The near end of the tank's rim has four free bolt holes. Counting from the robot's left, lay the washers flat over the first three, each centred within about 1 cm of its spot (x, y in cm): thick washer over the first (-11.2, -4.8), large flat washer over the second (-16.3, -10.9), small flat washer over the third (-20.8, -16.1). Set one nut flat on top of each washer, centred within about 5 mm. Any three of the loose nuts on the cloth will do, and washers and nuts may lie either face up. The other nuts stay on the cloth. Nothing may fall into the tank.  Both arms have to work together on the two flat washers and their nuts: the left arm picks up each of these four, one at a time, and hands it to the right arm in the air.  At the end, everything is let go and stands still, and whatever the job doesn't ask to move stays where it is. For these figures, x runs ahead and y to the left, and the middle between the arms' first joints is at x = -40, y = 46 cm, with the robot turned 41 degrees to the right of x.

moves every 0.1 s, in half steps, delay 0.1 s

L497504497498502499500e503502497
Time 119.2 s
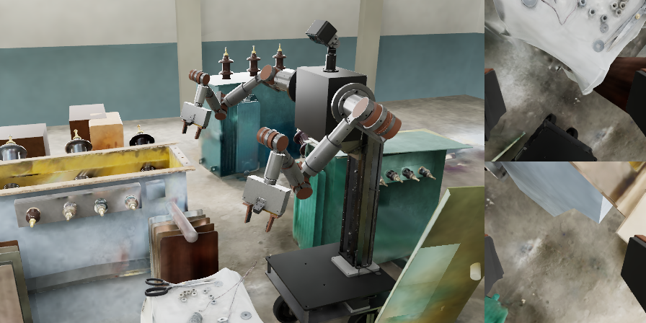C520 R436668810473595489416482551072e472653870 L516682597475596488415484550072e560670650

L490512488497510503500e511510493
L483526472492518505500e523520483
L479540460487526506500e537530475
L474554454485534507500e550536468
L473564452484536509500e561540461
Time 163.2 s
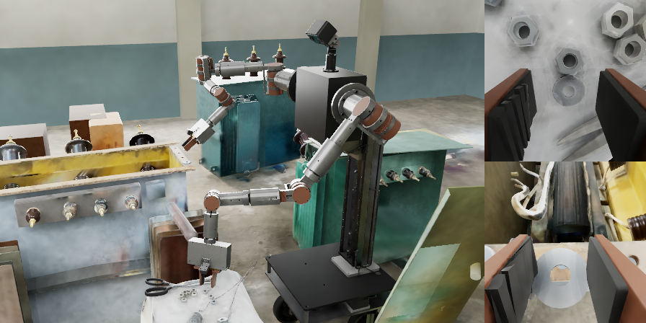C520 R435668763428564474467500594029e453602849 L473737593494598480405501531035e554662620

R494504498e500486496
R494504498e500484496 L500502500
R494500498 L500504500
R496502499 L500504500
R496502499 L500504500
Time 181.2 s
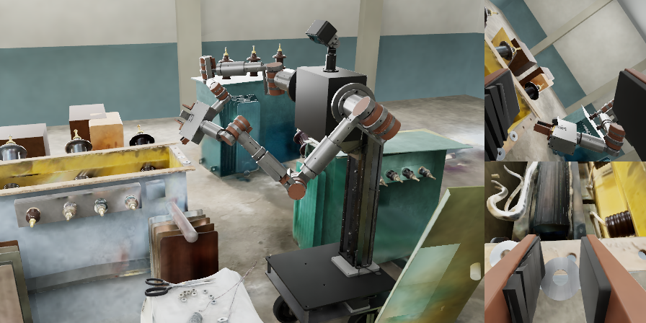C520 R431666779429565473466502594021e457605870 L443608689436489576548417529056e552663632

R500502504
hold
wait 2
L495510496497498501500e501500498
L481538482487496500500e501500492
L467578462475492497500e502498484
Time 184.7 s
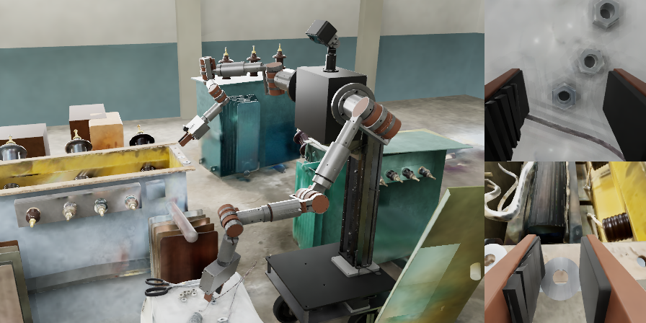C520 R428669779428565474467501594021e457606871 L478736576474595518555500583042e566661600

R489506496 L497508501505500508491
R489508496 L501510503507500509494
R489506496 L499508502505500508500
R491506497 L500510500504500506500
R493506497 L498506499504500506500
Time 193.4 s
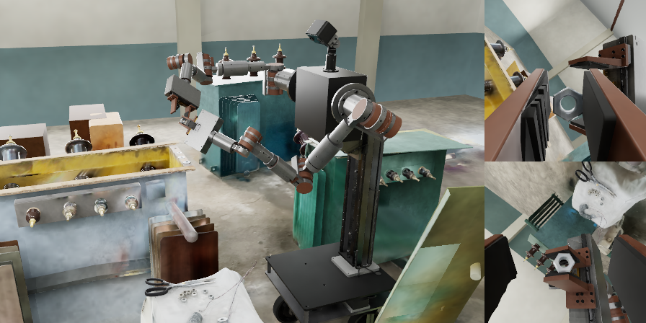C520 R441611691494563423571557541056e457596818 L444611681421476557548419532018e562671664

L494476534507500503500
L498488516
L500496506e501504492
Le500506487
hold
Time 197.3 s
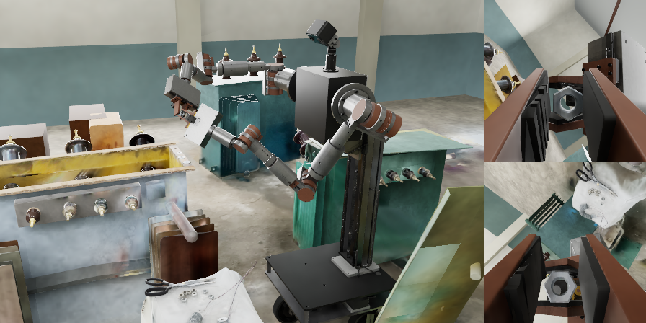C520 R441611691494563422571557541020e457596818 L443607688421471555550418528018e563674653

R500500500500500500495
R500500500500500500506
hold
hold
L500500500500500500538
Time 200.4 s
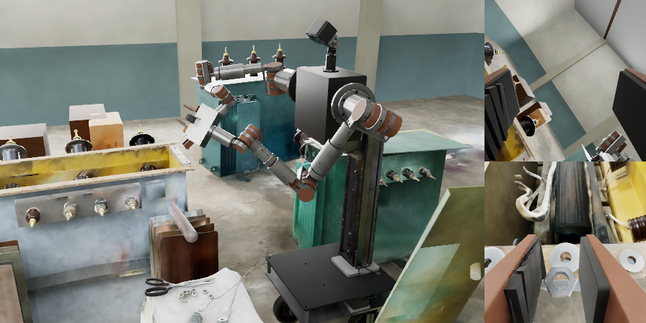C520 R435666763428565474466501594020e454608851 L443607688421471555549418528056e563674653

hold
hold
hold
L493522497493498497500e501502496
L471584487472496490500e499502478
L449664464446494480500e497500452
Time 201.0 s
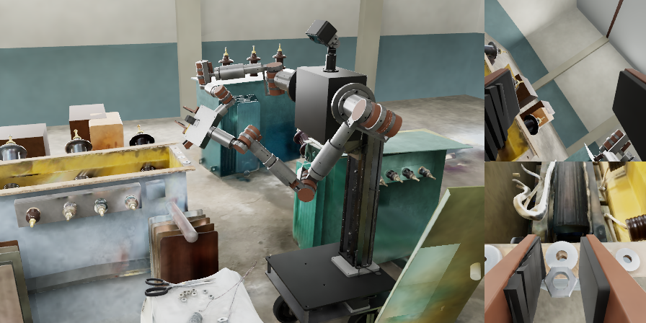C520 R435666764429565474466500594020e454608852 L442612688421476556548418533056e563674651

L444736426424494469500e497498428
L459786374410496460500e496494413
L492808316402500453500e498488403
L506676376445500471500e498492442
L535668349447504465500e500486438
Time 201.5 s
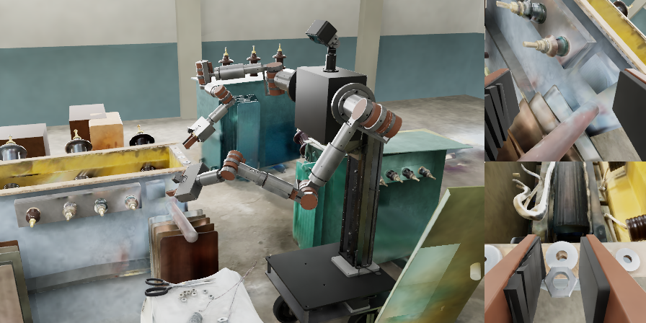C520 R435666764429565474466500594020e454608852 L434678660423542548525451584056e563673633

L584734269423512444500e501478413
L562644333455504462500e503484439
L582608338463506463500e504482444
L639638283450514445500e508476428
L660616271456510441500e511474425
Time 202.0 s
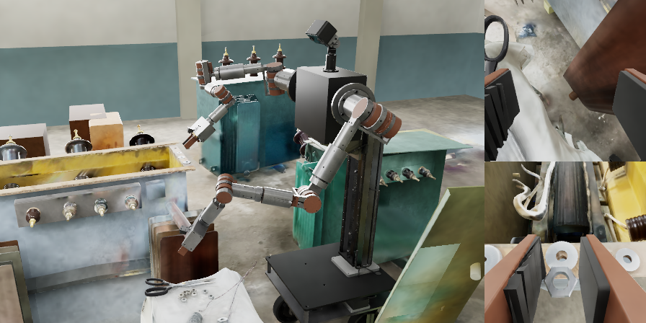C520 R435666764429565474466500594020e454608852 L455721612454586521522489597056e563669617

L630566335472506455500e506476445
L576528405486504475500e504486467
L528510464495502490500e500494487
L505500493
hold
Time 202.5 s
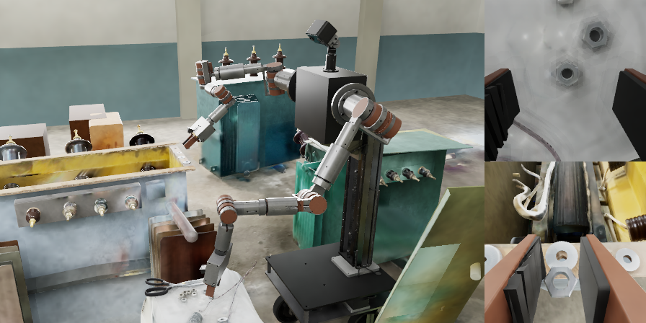C520 R435666764429565474466500594020e454608852 L478734582481598505525500597056e565665606

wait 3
R493506497 L500506500500498500495
R485512494 L500512500500498500495
R485514494 L500514500500498500491
R487512495 L500512500500498500491
R489510496 L500510500500498500491
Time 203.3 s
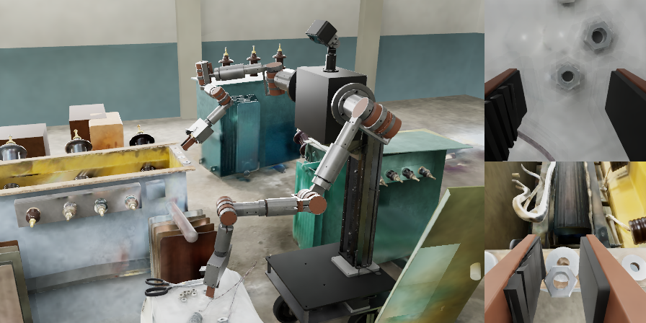C520 R433668763429565474466500594020e454609852 L478736582480598505524500597047e565665606

R488508498e500490496 L500508500500498500491
R491508497e500488496 L502508501500498500495
R491506497 L502508501
R493506497 L500506500
R493506497 L501506498
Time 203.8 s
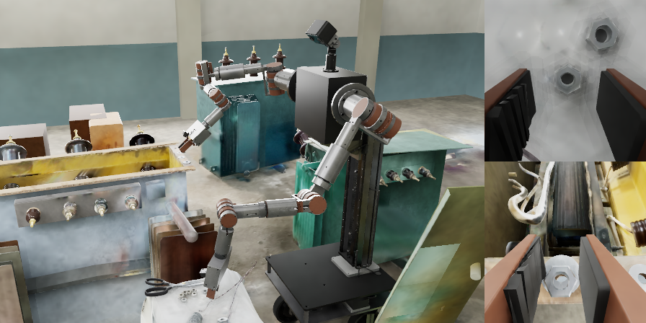C520 R430670762429565474466500594020e454609851 L478738582480598505523500597036e565665607

R493506497 L500506500
R494504498 L500504500
R496506500 L500504500
R498506499
R500506500e500490496 L500504500
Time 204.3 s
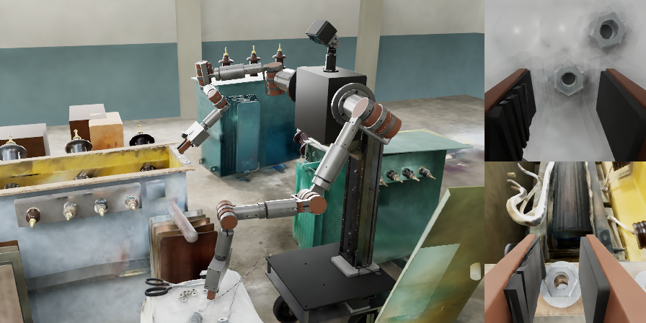C520 R429671761429565474466500594020e454609851 L478739582480598505522500598036e565665607

R500506500e498488495 L500504500500498500500
R498504499 L500502500
R498504499 L502502501
R498504499 L500504500
R498504499
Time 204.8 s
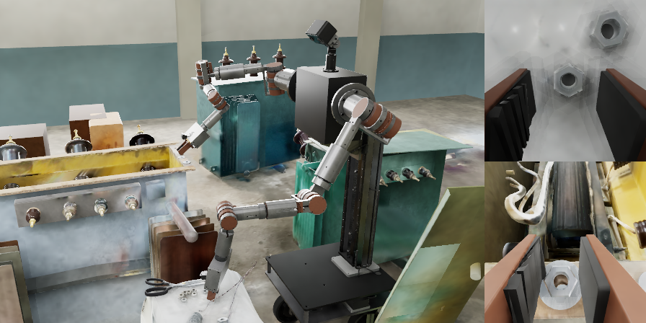C520 R428673761429565474466500594020e454608851 L478740582480598504522500598036e565665607

R500506500 L500502500
R500506500 L500502500
R500504500 L499504502
R498504499
R498506499 L500504500
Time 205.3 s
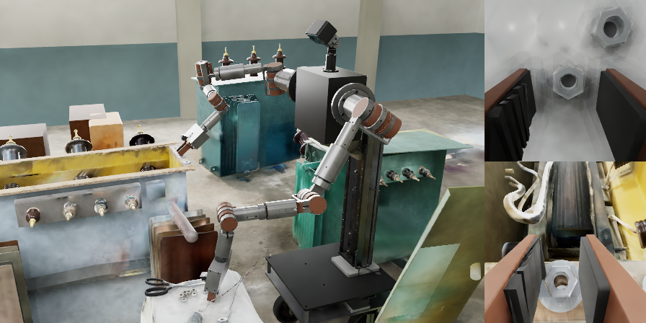C520 R428674761429565474466500594020e454608851 L478741582480598504522500598036e565665607

R499504502 L500502500500498500500
Re500490496
Re500490496
hold
hold
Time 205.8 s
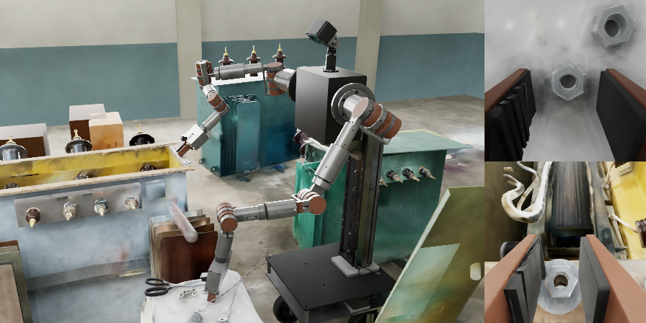C520 R428675761429565474466500594020e454608850 L479742582481598504521500598036e565665607

hold
R501500498
R501500496 L501500503
R503500499500500500517 L501500503500500500495
R503500499500500500517 L500500500500500500495
R500500500500500500506 L500502500500500500491
L500500500500500500491
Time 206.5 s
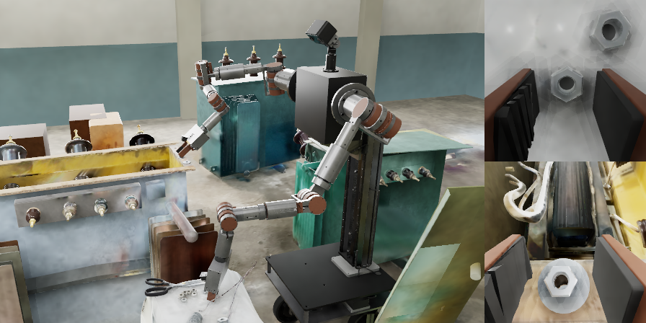C520 R428675760429565474466500594037e454608850 L478741582480598504521500598032e565665607

L502500501500500500491
L500500500500500500491
L500500500500500500491
L500500500499500502491
L500500500500500500495
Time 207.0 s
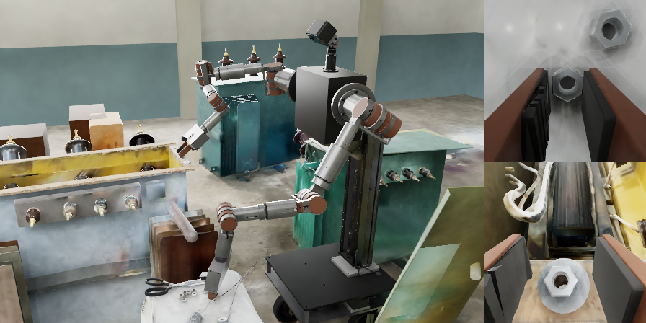C520 R428675760429565474466500594037e454608850 L478741582480598504521500598018e565665607

L502502501500500500495
R501494498500500500519 L499488502500500500495
R499486497500500500519 L499476502500500500506
R500476496498502499500 L495458509503500503500
R501470492497502497500 L494446517507500505500
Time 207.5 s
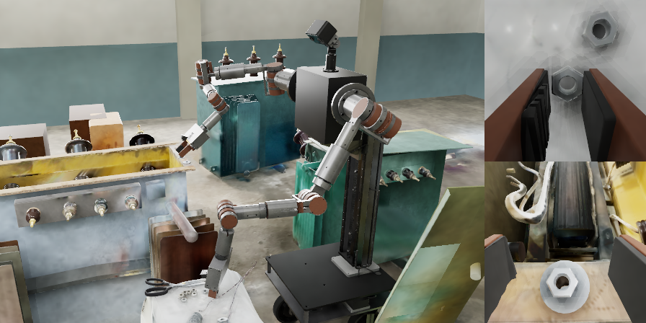C520 R428673760429565474466500594056e454607850 L479738583480598505522500598018e565666607

R503462482490506488500 L490434526512498507500
R504456478482510479500 L488426532518498509500
R504452472479512475500 L485424539521498512500
R503452469480514473500 L485426541521498512500
R505452463478514473500 L484428543519498511500
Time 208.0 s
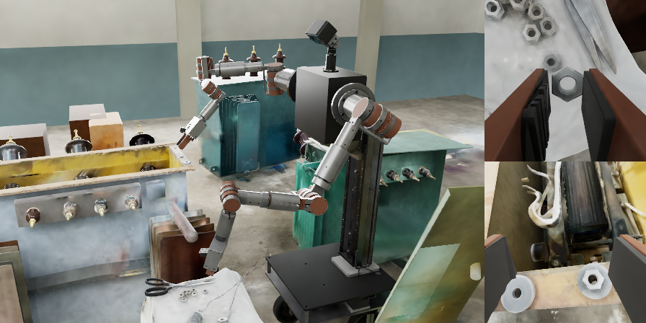C520 R430664756437572471473515595056e453603850 L476722590475595517521488597018e566666607

R506452460478514473500 L483428547519498511500
R507454458480514473500 L484432548519498511500
R507454453478514473500 L484430549519498511500
R509454452478514473500 L483432551522498510500
R510454450478514473500 L481432551522500510500
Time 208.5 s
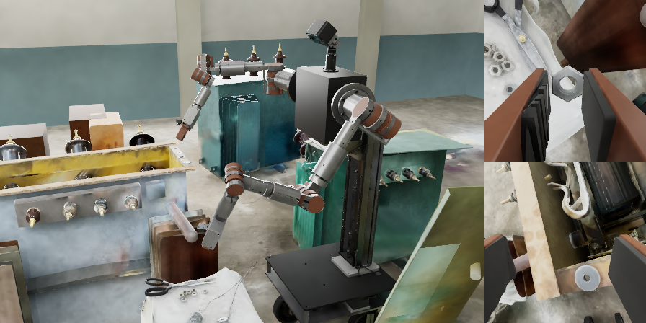C520 R431652745452580464493538592056e453600848 L472703603465588533521473594018e563666611

R509454448478512473500 L483434551519498511500
R509454446478512473500 L482432553519498511500
R509456446480514473500 L482436553519498511500
R513454443478514473500 L482432555521498512500
R514454439478512473500 L483434556522500510500
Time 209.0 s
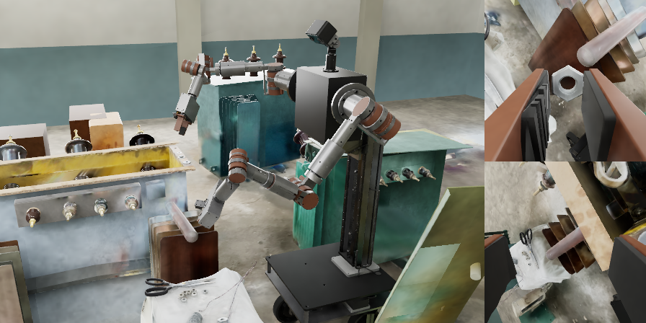C520 R434638730470582451520556581056e453600839 L467684619456574550523455586018e559665618

R512454440478512473500 L482434555520498510500
R512454438478514473500 L481436557519498511500
R512456438480514473500 L483438556519498511500
R514454435480512473500 L483436558522498510500
R514454433478512473500 L483436558521500512500
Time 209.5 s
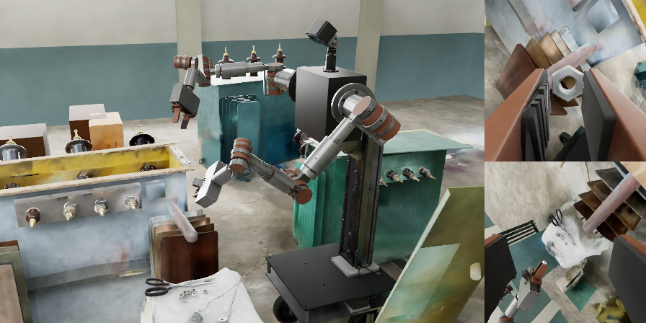C520 R437627715482577439542562566056e454601830 L463669633449561561526443578018e555664626

R513454430479512471500 L483436558519500511500
R513454432479512471500 L483438558520498510500
R514460439481512476500 L485446552518498509500
R511468448484510479500 L488454545516498508500e500504517
R508476462488506485500 L491466531511500506500e506506502
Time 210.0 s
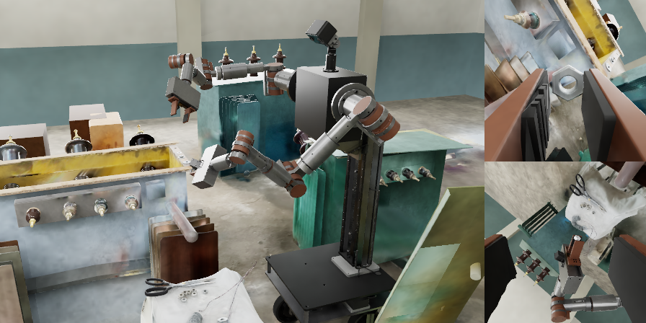C520 R440614696493567426566559546056e457601818 L458651649443541571531431566018e551662636

R507482470491504490500 L495478524507500505500
R506490485496502494500 L496488511
R501498496 L499498504
hold
hold
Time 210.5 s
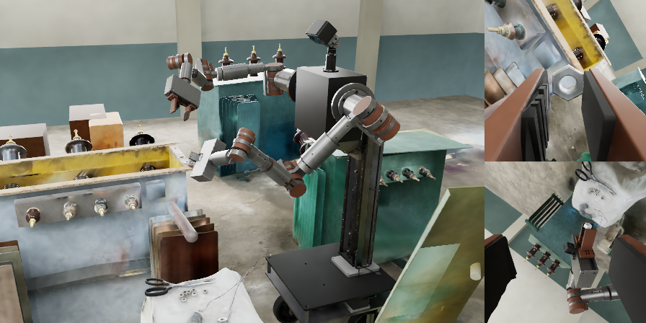C520 R441611691495563422572556541056e458602814 L456646653441536572533429562018e551662638

hold
L498490510504500501500
L495480519507500503500
L489464534511500506500
L488454545514500507500e503506510
L485442558520498510500e506508513
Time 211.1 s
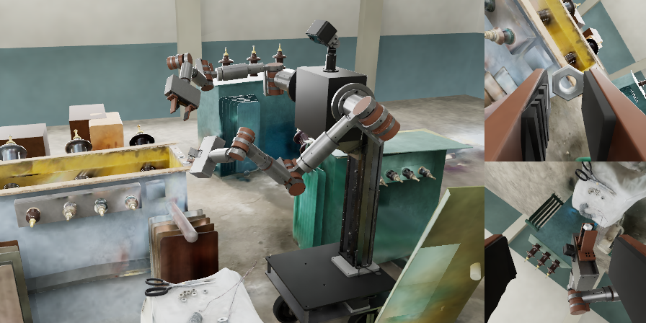C520 R441611691495563422572556541056e458602814 L455641658440529574535426558018e551662642

L483440564522498510500
L482434570523500513500
L480432570523500513500e503502527
L480432570524500511500e505506515
L483438568522500510500
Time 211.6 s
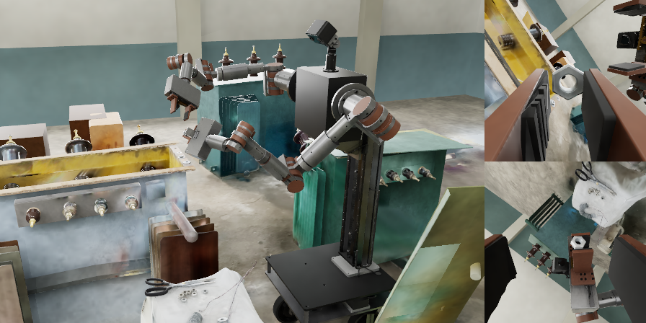C520 R441611691495563422572556541056e458602814 L449623675436506577543420542018e551663649

L486444561520500510500
L487450553516500508500e502502511
L490462539512500507500e506508485
L495478530507500505500
L496490516
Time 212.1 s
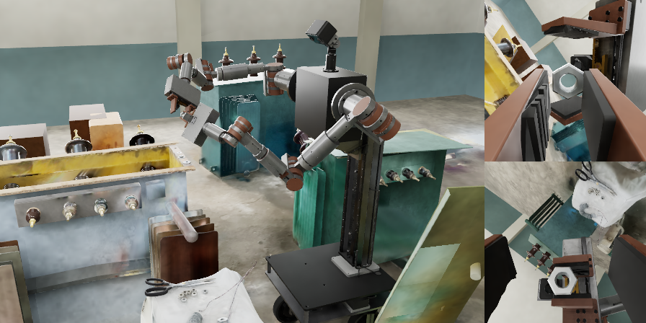C520 R441611691495563422572556541056e458602814 L446610688436490576549418530018e551663653

L500498504e502504490
Le501504485
hold
hold
hold
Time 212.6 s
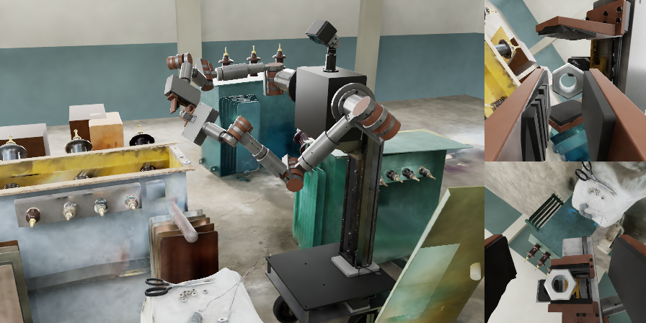C520 R441611691495563422572556541056e458602814 L445609689436489576549418529018e552663652

R500500500500500500495
R500500500500500500495
R500500500500500500491
R500500500500500500491
R500500500500500500491
R500500500500500500491
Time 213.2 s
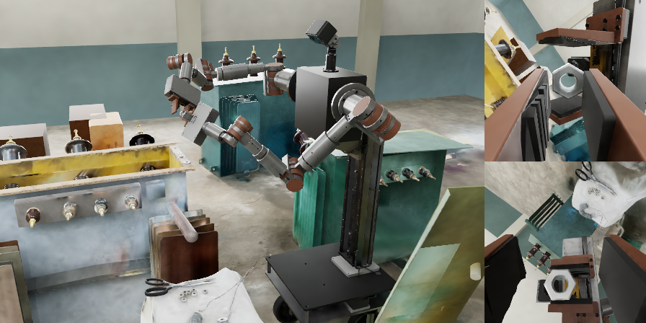C520 R441611691495563422572556541043e458602814 L445609689436489576549418529018e552663652

R500500500500500500491
R500500500500500500491
R502500501500500500491
R500500500500500500491
R500500500500500500491
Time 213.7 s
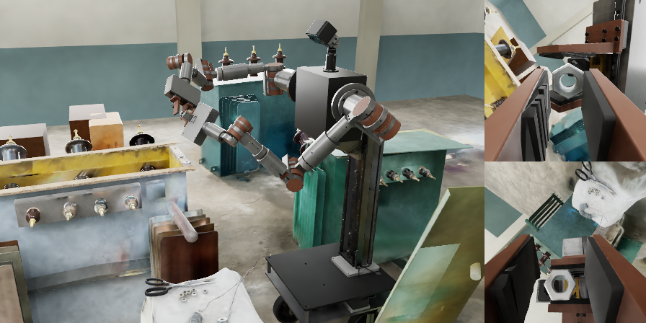C520 R441611691495563422572556541026e458602814 L445609689436489576549418529018e552663652

R500500500500500500491
R500500500500500500491
R500500500500500500491
R500500500500500500495
R500500500500500500495
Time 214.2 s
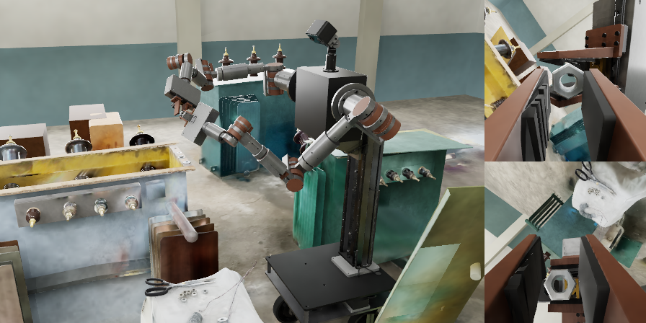C520 R441611691495563422572556541020e458602814 L445609689436489576549418529018e552663652

R500500500500500500495
R500500500500500500506
hold
hold
L500500500501500498538
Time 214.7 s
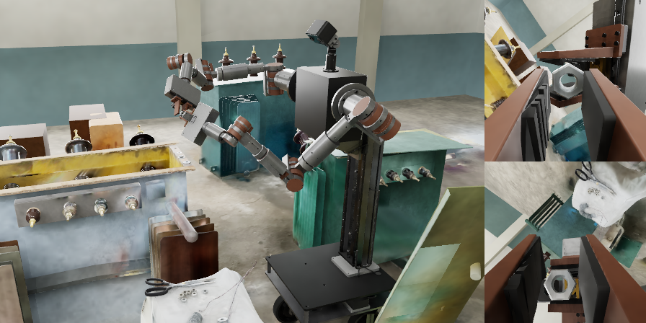C520 R441611691495563422572556541020e458602814 L445609689436489576549418529018e552663652

L500498500500500500538
L500498500500500500519
hold
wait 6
R498508506502500505500e499500504
R488530526510498519500e493502519
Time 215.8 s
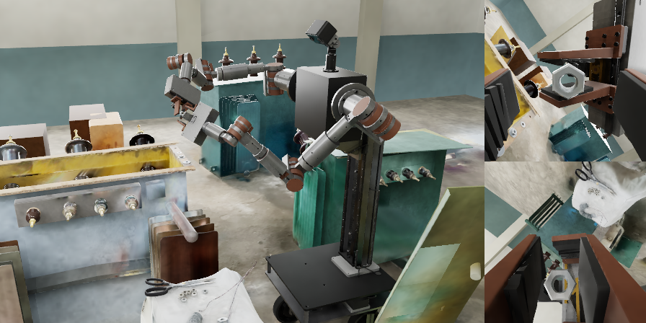C520 R441611691494563423571557541020e458602815 L445609689436489576549417529056e552663652

R475558550520494533500e489504536
R462582580530490545500e484508554
R455600605537488556500e482510570
R452608623543484561500e484510582
R450614646550480566500e487508591
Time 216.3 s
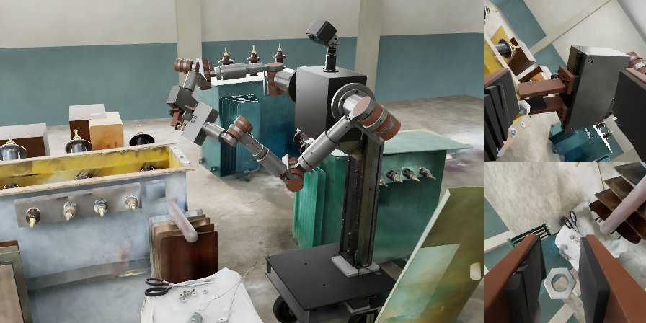C520 R433630710473574438541567562020e455603828 L445609689436489576549417529056e552663652

R457608657553478564500e491508599
R470598662555476559500e497506599
R482588664554474554500e503504601
R495574656550472549500e508502599
R508560644547472541500e513500592
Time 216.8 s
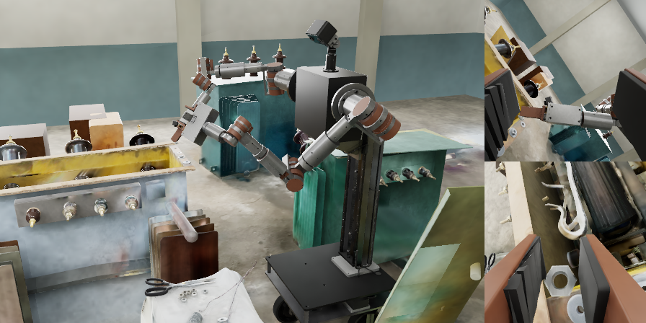C520 R425656752441572465490536593020e454605852 L445609689436489576549417529056e552663652

R518546624541476534500e514500578
R521534599531480525500e514498565
R520522573522484517500e512498549
R512512543514492509500e508498529
R506506517505498504500e504500508
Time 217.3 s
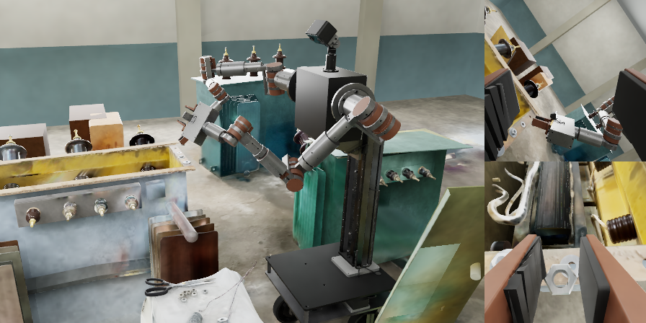C520 R429666778429565473467502594020e457605870 L445609689436489576549417529056e552663652

hold
hold
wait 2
L495510496498498499500e503502499
L486538486494494493500e507508494
L476572472490488486500e511514487
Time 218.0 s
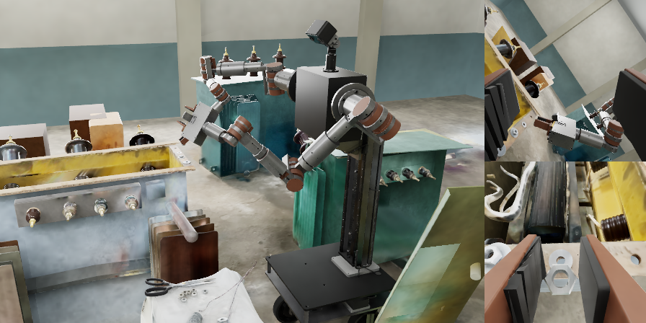C520 R429666780428564474466500594020e457605871 L445609689436489576548418529056e552663652

L467608456484482479500e518522479
L465638440480478473500e525526473
L469660422477476470500e530530471
L479684402472472466500e536534466
L491694386468468465500e542536462
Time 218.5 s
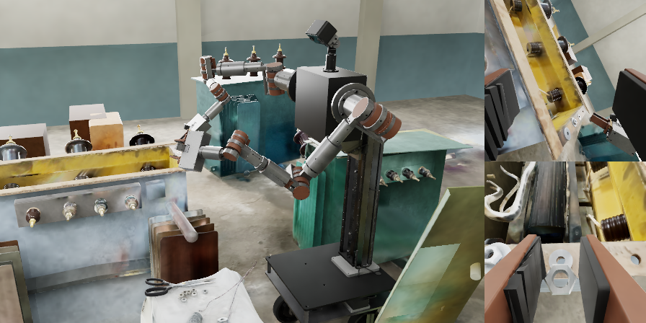C520 R429666780428564474466500594020e457605871 L436645673423519560520417552056e558670646

L506698374463466467500e547536460
L524696362459468468500e551536459
L542686353459468468500e552532458
L554670349455470471500e554530458
L565652354455474472500e556526459
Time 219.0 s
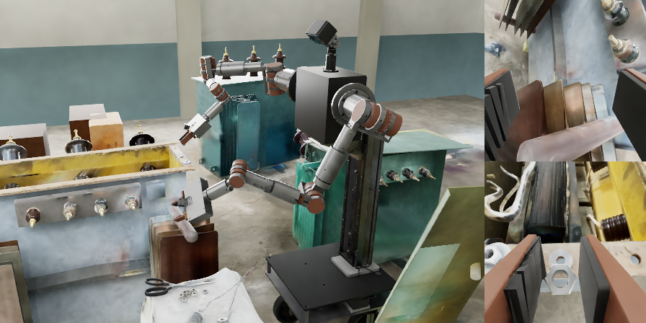C520 R429666780428564474466500594020e457605871 L442695636421558521477441578056e571679635

L571628360455476477500e553522460
L573608367456480479500e554520465
L572588382459484483500e549516467
L566566399464488487500e545512470
L559552415468492488500e540510474
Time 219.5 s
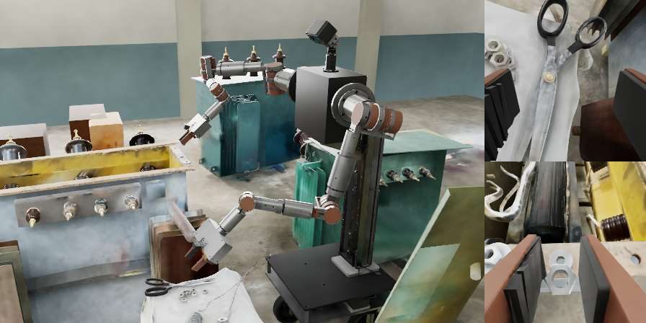C520 R429666780428564474466500594020e457605871 L458723604433572483454478586056e583684626

L546538434474494490500e531506480
L534526455481498493500e523504485
L520512475489500496500e514502492
L508506490e505502498
hold
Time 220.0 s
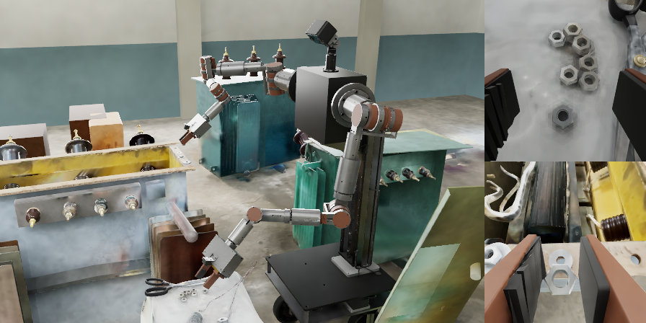C520 R429666780428564474466500594020e457605871 L469732588439571465450500587056e591686622

hold
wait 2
R493504497 L500506500500498500495
R488510493 L502510501500498500495
R489512496 L502512501500498500491
R491510497 L502512501500498500491
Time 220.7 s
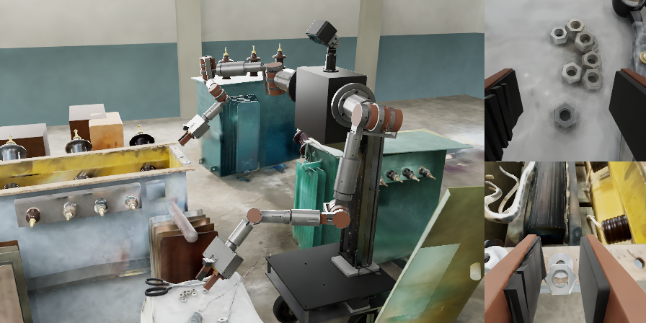C520 R428667779428564474467501594020e457605871 L469733588439571464449500586052e591686622

R491508497e498488495 L502510501500498500491
R491508497e498484493 L500508500500498500491
R491506497 L500508500500498500495
R493506497 L500508500
R494506498 L502508501
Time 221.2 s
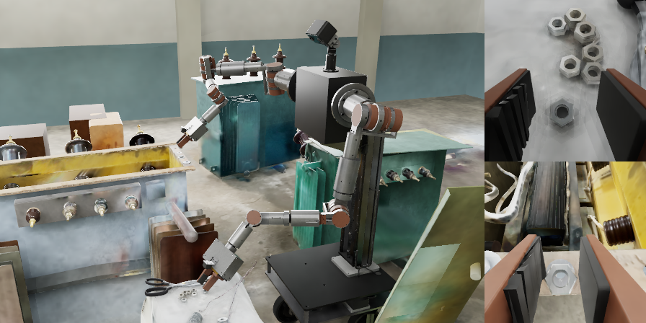C520 R426670778428564474466500594020e457604870 L469735589440571463448501585036e590686624

R494506498 L502506501
R494506498 L500504500
R494504498e498488495 L500504500
R498504499e498484495 L500506500500498500500
R498502499 L500506500
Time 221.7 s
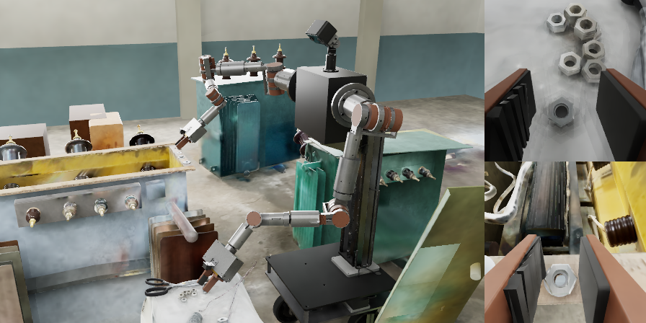C520 R424671778428565474466500594020e456604869 L469737589440571463448501585036e591686624

R498504499
R498504499 L500502500
R500504500 L500504500
R500506500 L500504500
R500506500 L500504500
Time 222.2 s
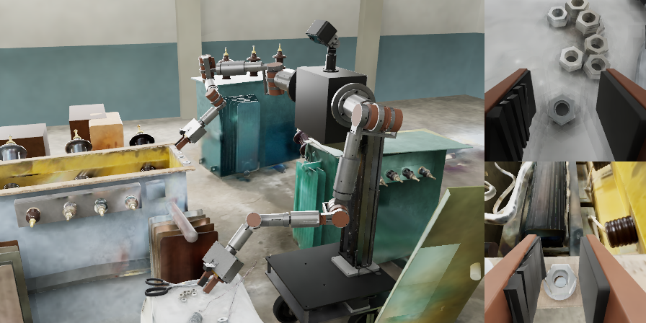C520 R424672778428564474466500594020e456603868 L469738589440571462447501585036e590686625

R500504500e498488495 L500504500
R498504499e498486493 L500504500502498501500
R497502497
R500504500 L500504500
R500504500
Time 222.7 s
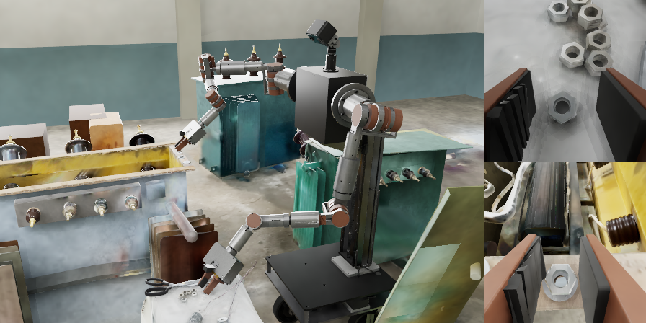C520 R423673777428564474466500594020e456602867 L470739589441571462446500584036e590686625

hold
hold
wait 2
R502502501
R504504501
R502502501500500500517
